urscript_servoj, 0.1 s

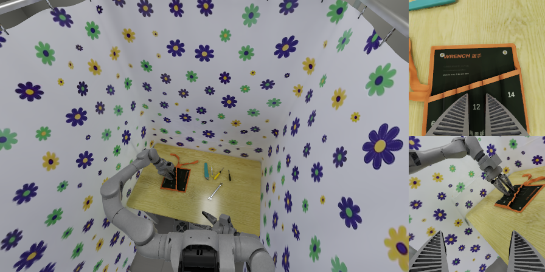R joints -143 4 9 -166 5 -43 66, 169 31 184, 40 87 -30, 65 -50 -57, 119. L joints -13 64 102 -88 -20 8 -68, 504 259 39, -5 -30 -95, -99 17 0, 28. Camera -62 -25 1293, 62 2 -79, 3 -100 -1
servoj([-2.4953, 0.0649, 0.1536, -2.8979, 0.0878, -0.7533, 1.1555]) # right
rq_move(2) # right
servoj([-0.2270, 1.1116, 1.7755, -1.5294, -0.3424, 0.1419, -1.1852]) # left
rq_move(195) # left

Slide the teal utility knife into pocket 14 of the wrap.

servoj([-0.2702, 1.0651, 1.7745, -1.5887, -0.2743, 0.1284, -1.2128]) # left
rq_move(191) # left
